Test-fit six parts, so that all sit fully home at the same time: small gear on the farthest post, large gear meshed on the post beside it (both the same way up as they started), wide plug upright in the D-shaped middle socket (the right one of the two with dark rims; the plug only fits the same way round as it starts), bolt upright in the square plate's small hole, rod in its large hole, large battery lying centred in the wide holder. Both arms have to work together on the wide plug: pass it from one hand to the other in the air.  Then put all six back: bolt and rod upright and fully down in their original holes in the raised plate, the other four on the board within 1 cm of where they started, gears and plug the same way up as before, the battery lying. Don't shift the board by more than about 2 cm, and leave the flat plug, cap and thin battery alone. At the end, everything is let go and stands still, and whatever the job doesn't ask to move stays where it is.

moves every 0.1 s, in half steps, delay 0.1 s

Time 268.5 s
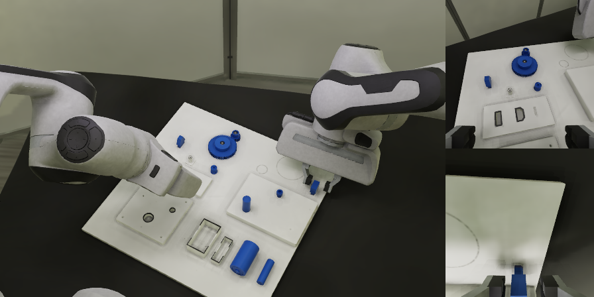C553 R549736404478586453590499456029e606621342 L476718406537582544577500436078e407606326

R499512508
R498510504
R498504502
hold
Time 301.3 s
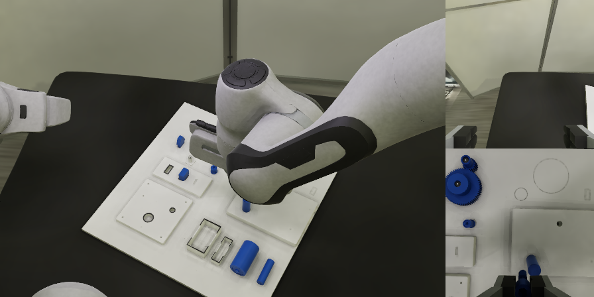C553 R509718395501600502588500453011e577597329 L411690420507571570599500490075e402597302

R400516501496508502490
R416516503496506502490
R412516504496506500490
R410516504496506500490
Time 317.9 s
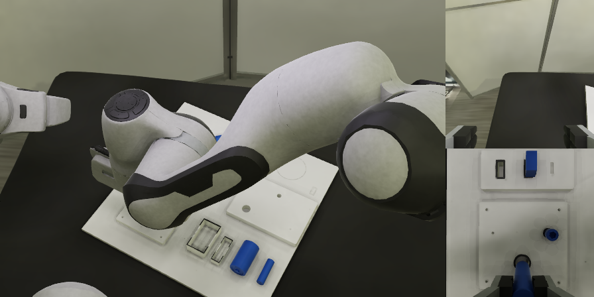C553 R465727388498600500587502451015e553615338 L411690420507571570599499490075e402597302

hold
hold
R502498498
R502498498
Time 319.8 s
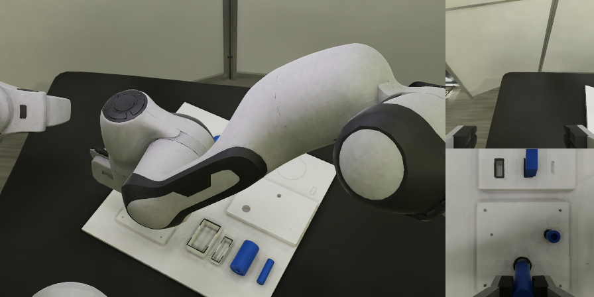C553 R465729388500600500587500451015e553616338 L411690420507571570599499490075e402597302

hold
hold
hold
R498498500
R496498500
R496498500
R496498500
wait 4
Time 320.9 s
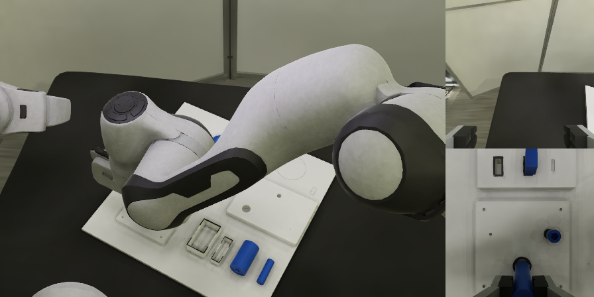C553 R465729388500600500587500451015e553616338 L411690420507571570599499490075e402597302

hold
R502498502
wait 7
R502500500
R502502500
hold
hold
R500504500
R500504498
R500504498
R500506498
R500508498
R500512498
R500510498
R498510496
R498510496
R498510496
R498510496
R498510496
R498510496
R498510496
R500510496
R500510496
R500510496
R500510496
R500510496
R498502496
R498494496
R498490496
R498488496
R498488496
R498488496
R498488496
R498488496
R500488496
R500488498
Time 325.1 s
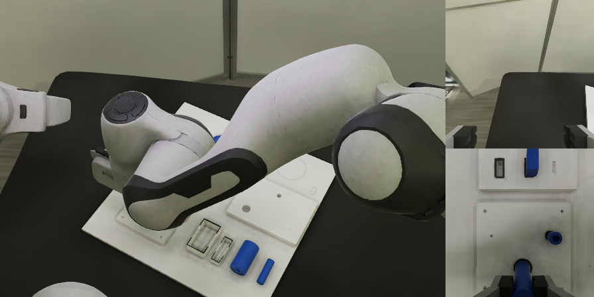C553 R465729388500600501587501451015e553616338 L411690420507571570599499490075e402597302

R502488500
R504490500
R506490501
R506492501
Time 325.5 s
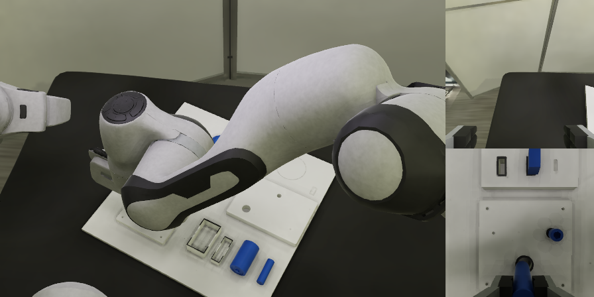C553 R464729388499600501587501451015e553616338 L411690420507571570599499490075e402597302

R506494499
R506496497
R504500496
R504500496
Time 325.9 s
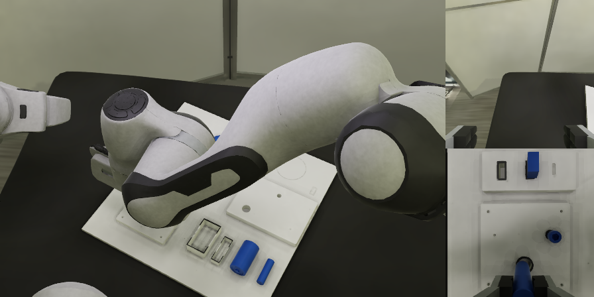C553 R464728388499600500587501450015e553615338 L411690420507571570599499490075e402597302

hold
hold
hold
hold
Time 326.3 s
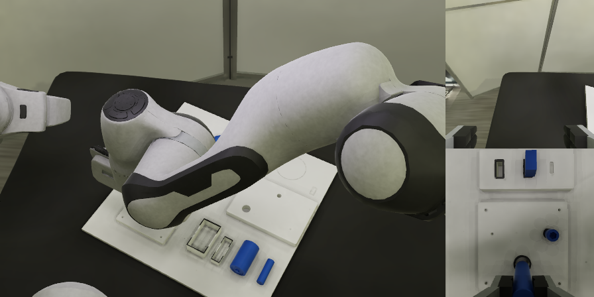C553 R465728388499600500587501450015e553615338 L411690420507571570599499490075e402597302

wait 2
R500504502
R500508500
R498510500
R498510500
R498510502
R498510502
R498510502
R498510504
R498508504
R496508504
R496506504
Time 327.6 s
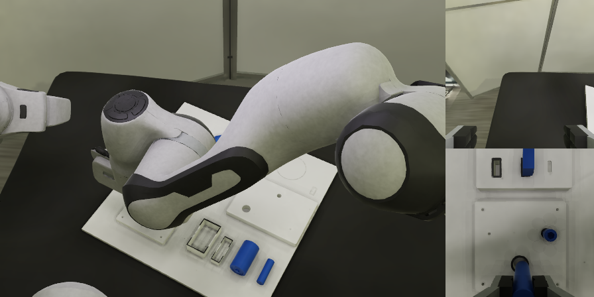C553 R465728387500600500587500450015e553615338 L411690420507571570599499490075e402597302

R494504505
R494502505
R494500505
R494500505
R494500505
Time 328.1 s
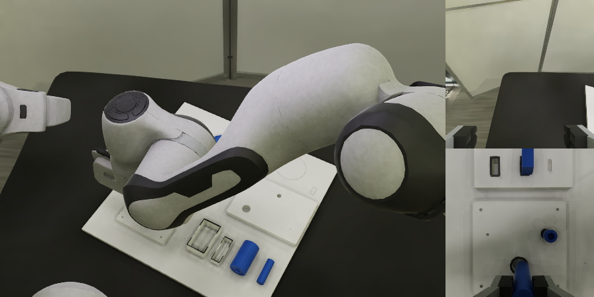C553 R465729388500600499587500450015e553616338 L411690420507571570599499490075e402597302

R494500503
R496502500
hold
hold
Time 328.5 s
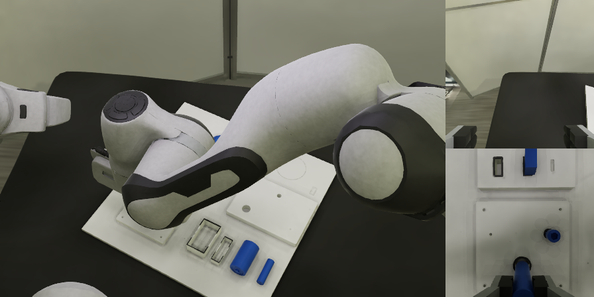C553 R465729388499600500587500450015e553616338 L411690420507571570599499490075e402597302

hold
R502498502
R502498502
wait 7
R502500500
R502502500
hold
hold
R500504498
R500504498
R500506498
R500508498
R500510498
R500510498
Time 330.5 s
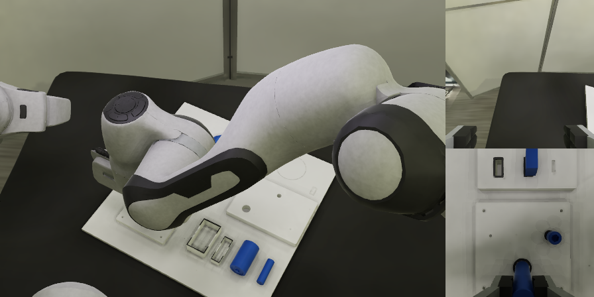C553 R465729388500600500587500451015e553616338 L411690420507571570599499490075e402597302

R500508498
R498506498
R498504498
hold
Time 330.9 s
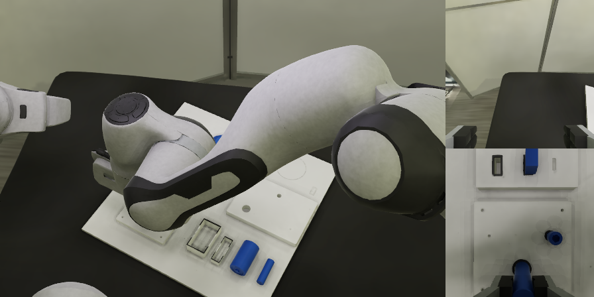C553 R465730388499600500587500451015e553617338 L411690420507571570599499490075e402597302

hold
hold
R500506500
R500510500
R500508500
R500506500
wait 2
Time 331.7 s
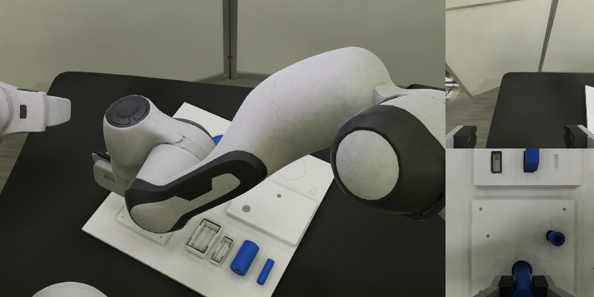C553 R465731388499600500587501451015e553617339 L411690420507571570599499490075e402597302

R500502500502502498514
R500502500502502498513
R500502500502502498513
hold
hold
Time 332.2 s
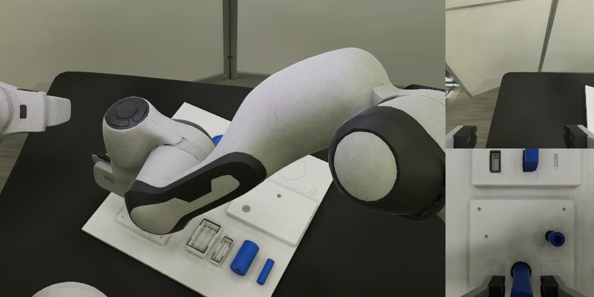C553 R465732388500600500587500451029e552617339 L411690420507571570599499490075e402597302

R498498502
hold
hold
hold
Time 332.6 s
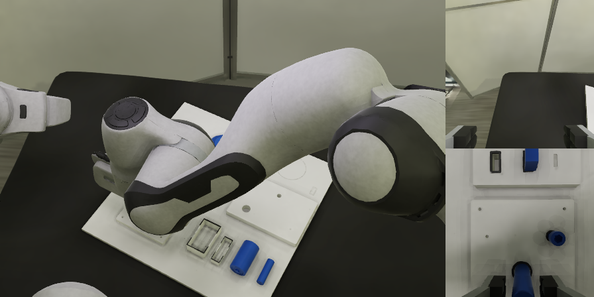C553 R465732388500600501587501450028e552617338 L411690420507571570599499490075e402597302

R500478500
R500458498
R506434495
R513416489
R545426473496498498507
R578446455494500497507
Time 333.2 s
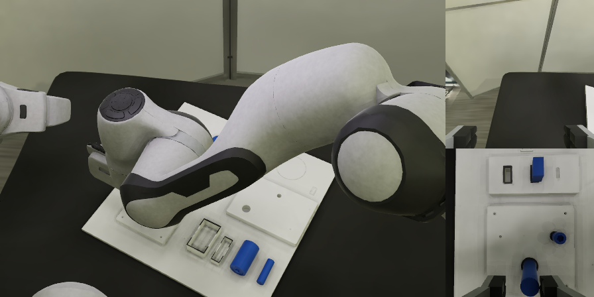C553 R463725390499600503587503450029e553615337 L411690420507571570599499490075e402597302

R602468443494498497505
R613482433494498497507
R613486429494498499507
R613486427494498501505
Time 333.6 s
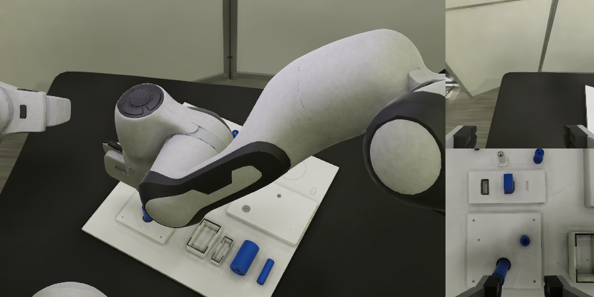C553 R474722386500600503587501450038e559607334 L411690420507571570599499490075e402597302

R588484440
R588484440496496500507
R592484440496496500507
R600484435496496502505
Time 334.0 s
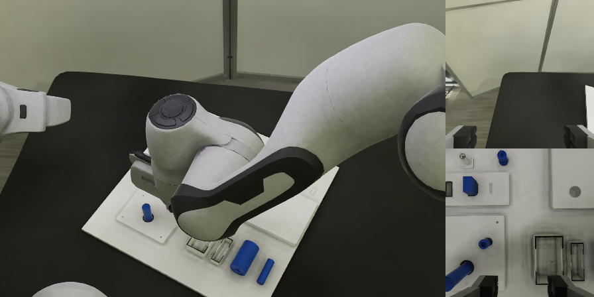C553 R485722380501600502587500450044e566600331 L411690420507571570599499490075e402597302

R585486445
R587486444496498500508
R583486445496498500508
R579488445496496500506
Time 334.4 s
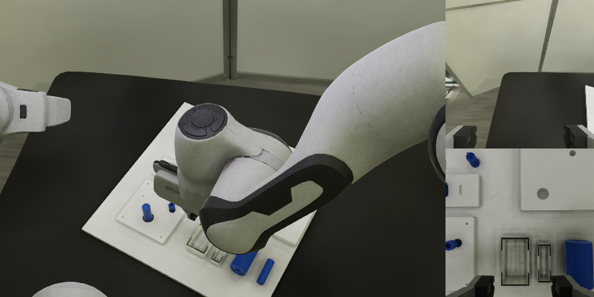C553 R496722375500600501587500450050e570595326 L411690420507571570599499490075e402597302

R575488450
R565488455
R556494460
R546500465
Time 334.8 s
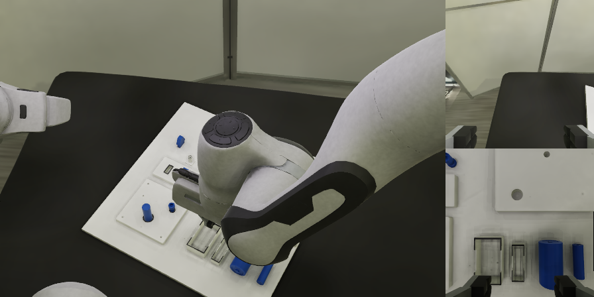C553 R504721370500600501587500451053e573591322 L411690420507571570599499490075e402597302

R539504470
R533506472
R534506476
R534506478
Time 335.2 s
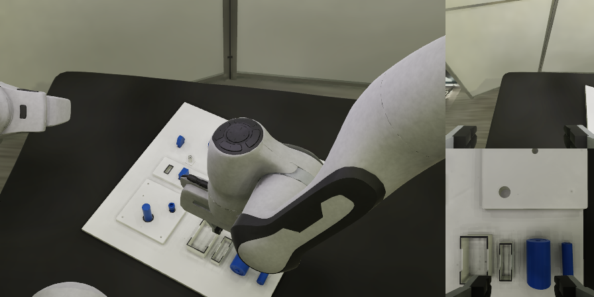C553 R507722368500600500587500451053e574590321 L411690420507571570599499490075e402597302

R536506480
R532504482
R529500485
R525498487
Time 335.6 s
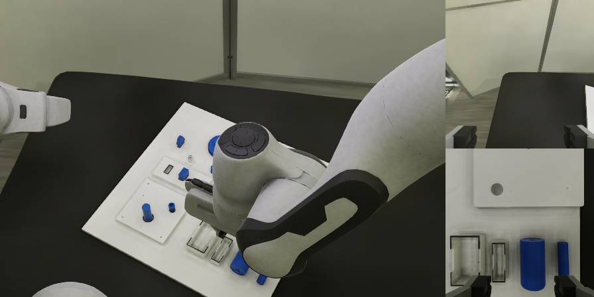C553 R508723367500600499587500450053e575590321 L411690420507571570599499490075e402597302

R523496489
R521496490
R521498490
R519498490
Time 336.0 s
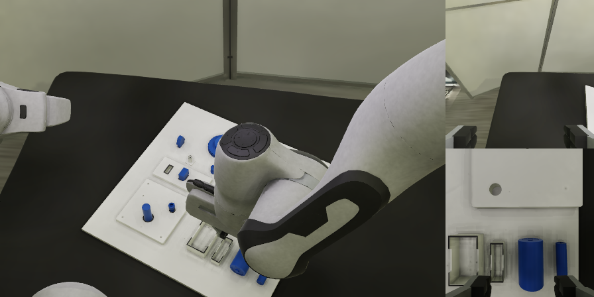C553 R509723366500600499587500451053e575589320 L411690420507571570599499490075e402597302

R513498493
R508498495
hold
hold
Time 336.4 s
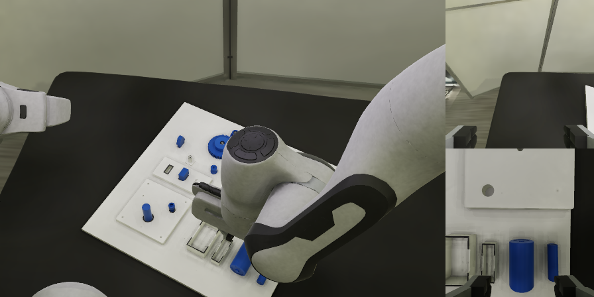C553 R512723365500600500588500452053e575588319 L411690420507571570599499490075e402597302

R496500500
R496500500
R496500500
R496500500
R496500500
R496500500
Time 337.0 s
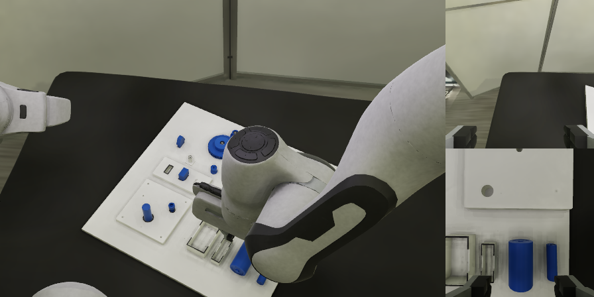C553 R512723365500600500588500452053e575588318 L411690420508571570599499490075e402597302

R496500500
R496500500
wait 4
R500518502500500500496
R500534500
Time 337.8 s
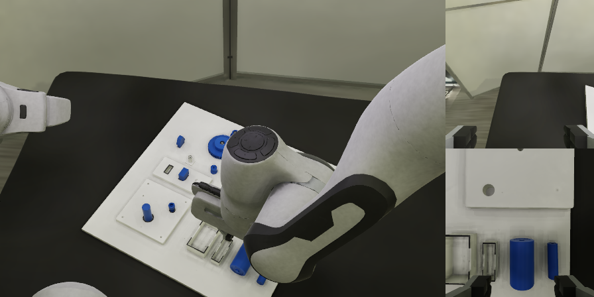C553 R511723365500600500588500452053e575588319 L411690420508571570599499490075e402597302

R500534500
R498542502
R496542502
R494542503
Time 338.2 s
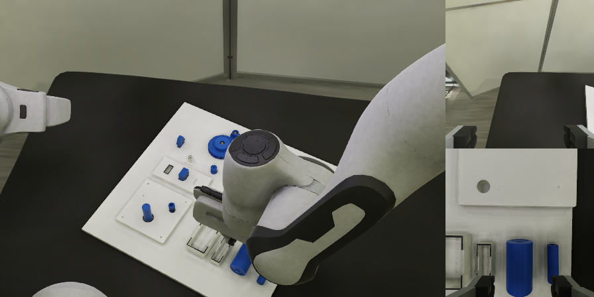C553 R512726365500600499588500452047e575590321 L411690420508571570599499490075e402597302

R494540503
R494536503
R494534505
R494532505
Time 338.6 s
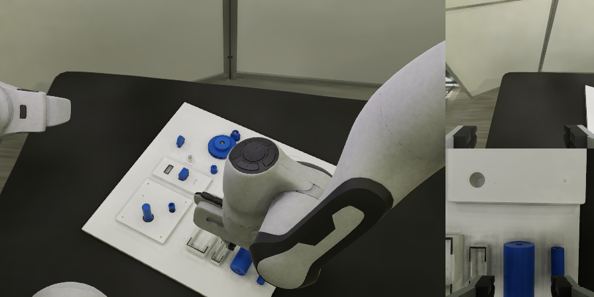C553 R512730365500600499588500452047e574592324 L411690420508571570599499490075e402597302

R494532505
R494526505
R494520505
R496514504
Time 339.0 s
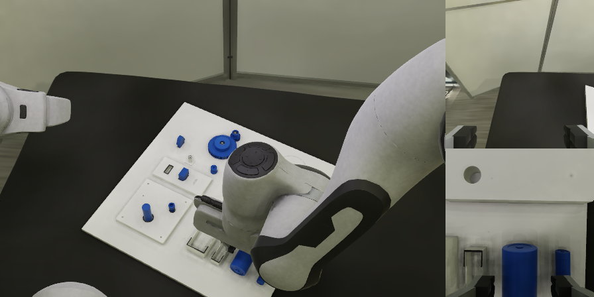C553 R512733365500600498588500452047e573594326 L411690420508571570599499490075e402597302

R496512504
R498510502
R498506500
hold
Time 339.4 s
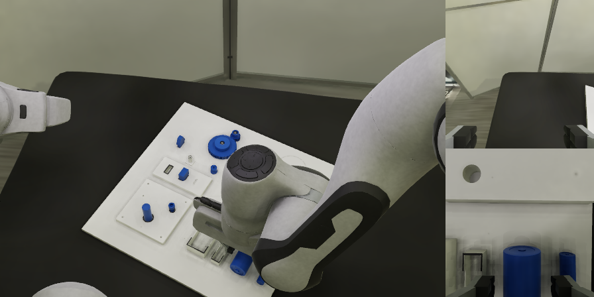C553 R511734365500600500588500452047e572595327 L411690420508571570599499490075e402597302

hold
hold
hold
R500498500500500500469
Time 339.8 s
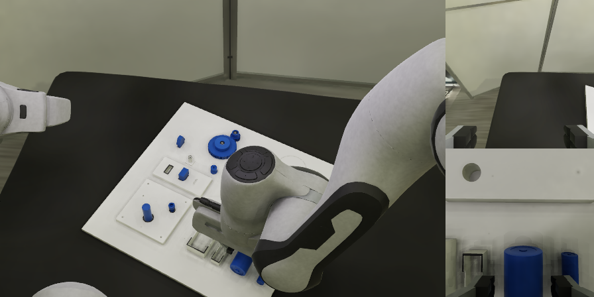C553 R511735365500600500588500452047e572595327 L411690420508571570599499490075e402597302

R500498500500500500469
R502498500500500500481
R502498500500500500485
R502498500500500500485
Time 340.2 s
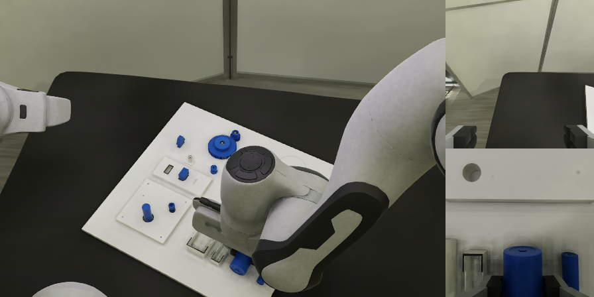C553 R511735365500600500588500452032e572595327 L411690420508571570599499490075e402597302

R502498500500500500485
R500480500
R500460500
R475444515
R455430527
R443444534
R439462535497500494490
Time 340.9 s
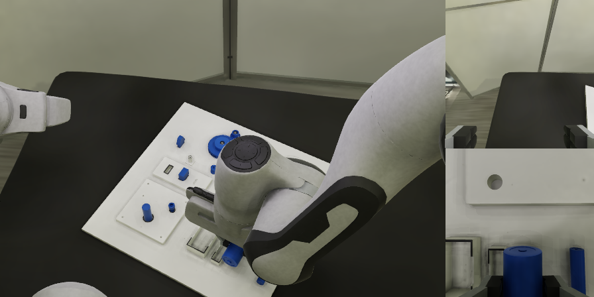C553 R506729368497600501587503451032e573594326 L411690420508571570599499490076e402597302

R447482530495500494490
R454496523493500495490
R460504516492500497490
R465512514492500497490
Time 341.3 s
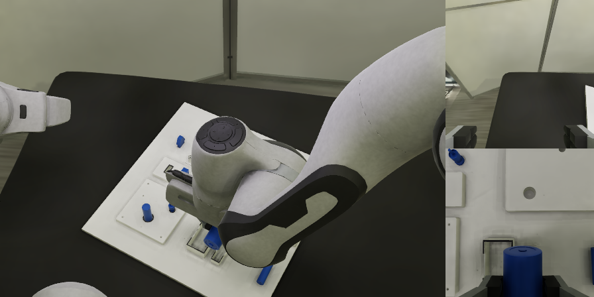C553 R499724373498600503587503451032e571594326 L411690420508571570599499490076e402597302

R473514511492502497490
R477516509494502497490
R481516506494502497490
R483516506493502495490
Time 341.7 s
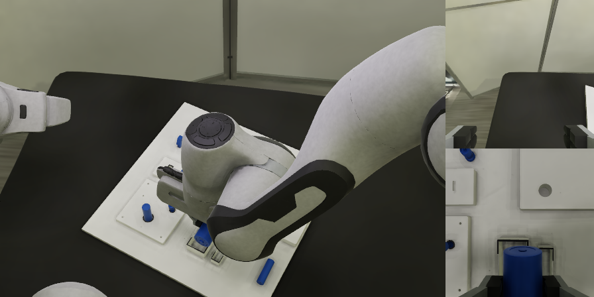C553 R495726375498600502587503451032e569597328 L411690420508571570599499490076e402597302

R483516506495502494490
R485512506495502494490
R490510503495502494490
R494506501495500494490
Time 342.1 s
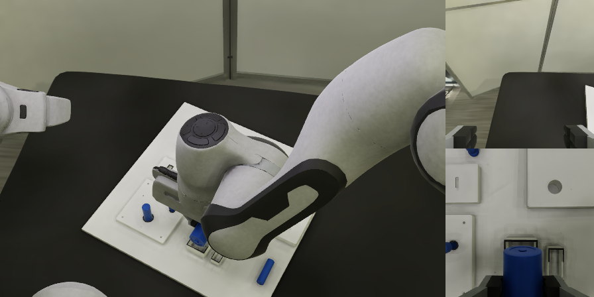C553 R493727376497600502587503451032e568599330 L411690420508571570599499490076e402597302

R498504500495500494490
R500502500497500494490
hold
hold
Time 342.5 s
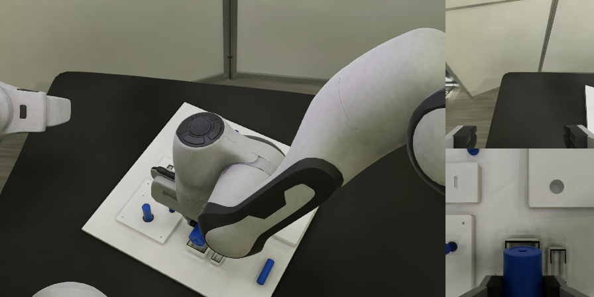C553 R492728377499600501587501451032e567600331 L411690420508571570599499490076e402597302

hold
hold
hold
hold
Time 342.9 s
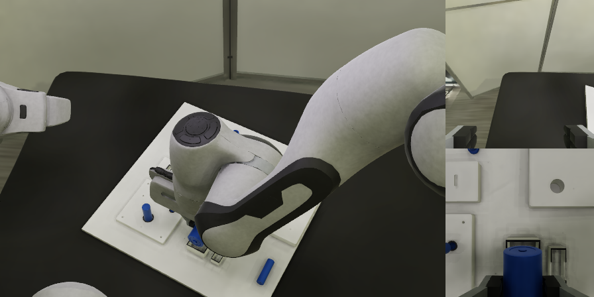C553 R492728376500600500587500451032e567600331 L411690420508571570599499490076e402597302

hold
R500502500
R500504500
R500508500
R500510500
R500512500
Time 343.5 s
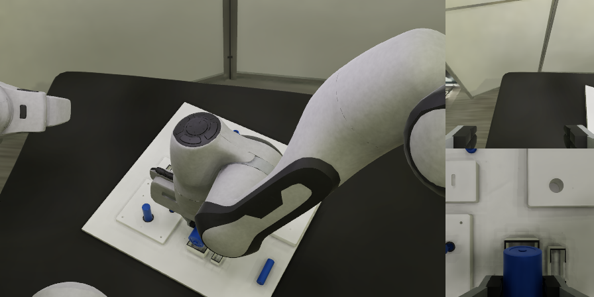C553 R492729376500600500587500450032e567600331 L411690420508571570599499490076e402597302

R498514502
R499514506
R499514508
R499512510
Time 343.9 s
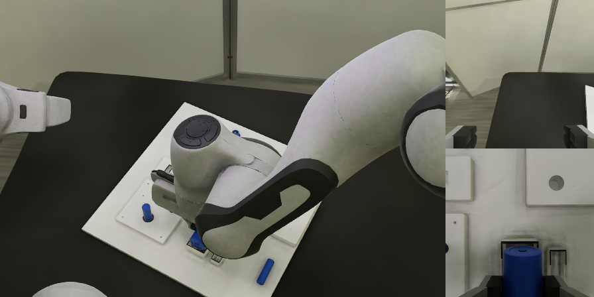C553 R493730376501600499587499450032e566601332 L411690420508571570599499490076e402597302

R499510508
R499506506
R496504504
R496502504
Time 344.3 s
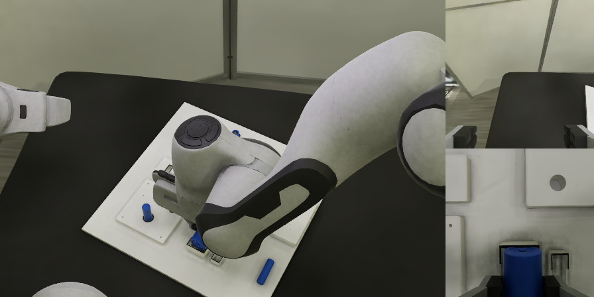C553 R493732377501600499586498449032e566602332 L411690420508571570599499490076e402597302

R496502504
R496502504
R498502504
R498502504
R498502504
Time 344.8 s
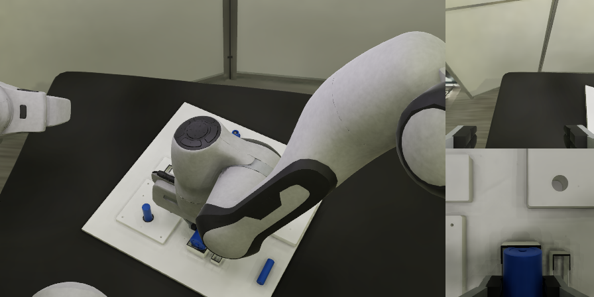C553 R493732377501600499587499451032e566602333 L411690420508571570599499490076e402597302

hold
hold
hold
hold
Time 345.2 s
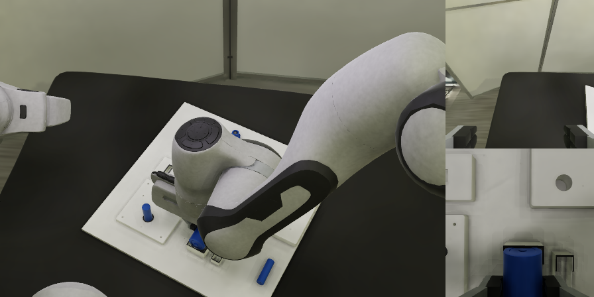C553 R492732377500600500587500451032e566603333 L411690420508571570599499490076e402597302

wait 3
R502502502
R502506502
R502510500
R502514500
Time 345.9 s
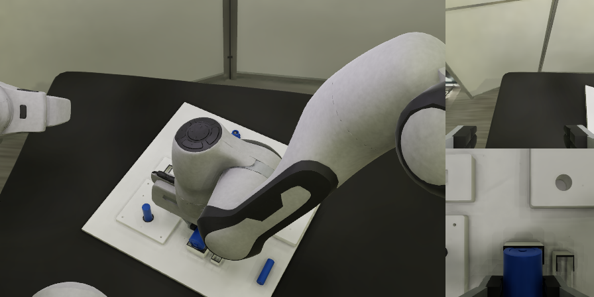C553 R492732377500600500587500451032e566603333 L411690420508571570599499490076e402597302

R502516498
R500518498
R500514498
R498510498
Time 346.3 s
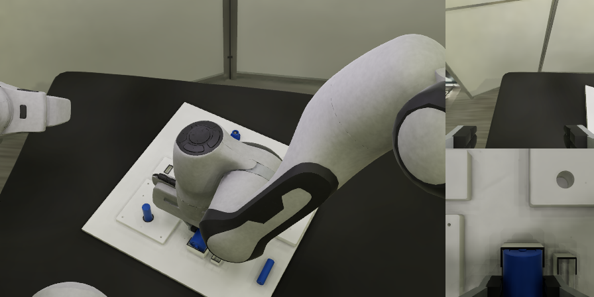C553 R493734377500600500587500451032e566604334 L411690420508571570599499490076e402597302

R498506500
R498504500
hold
hold
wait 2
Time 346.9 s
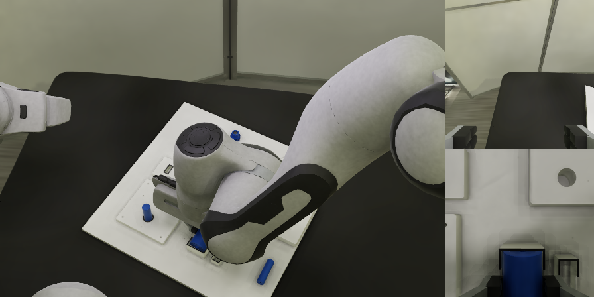C553 R493735377500600500587500451032e566604334 L411690420508571570599499490076e402597302

R498500500498500500514
R498500498498500500514
R498500498498500500513
R498500496
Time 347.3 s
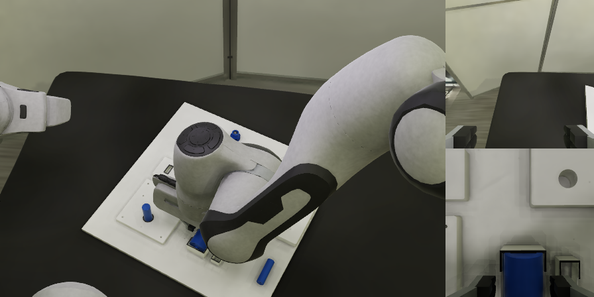C553 R493735377500600500587500450046e565604334 L411690420508571570599499490076e402597302

R497500494
R499498494
R499498494
R499496494
R499478494
R500460496
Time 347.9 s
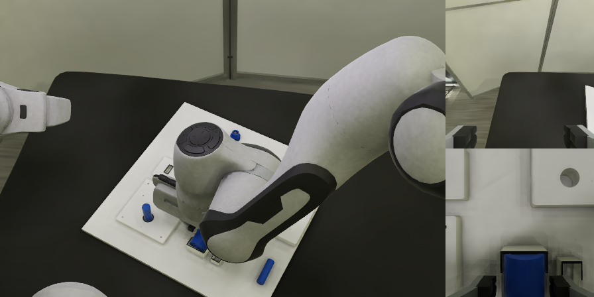C553 R492735377500600500587500450045e566604334 L411690420508571570599499490076e402597302

R500440500
R503422506
R485432528502500498495
R469448544502500496495
